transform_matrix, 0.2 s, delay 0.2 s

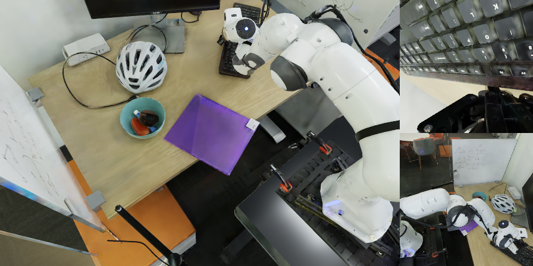R 817 -249 23, 61 -35 -71, -7 87 -49, 0. Camera 121 510 987, 34 -30 -89, -65 -76 1
matrix: -0.791 -0.069 0.608 0.817 -0.346 0.870 -0.351 -0.249 -0.505 -0.487 -0.713 0.023; gripper: 0.000

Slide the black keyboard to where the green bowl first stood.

matrix: -0.793 -0.053 0.608 0.835 -0.328 0.877 -0.352 -0.255 -0.514 -0.478 -0.712 0.020
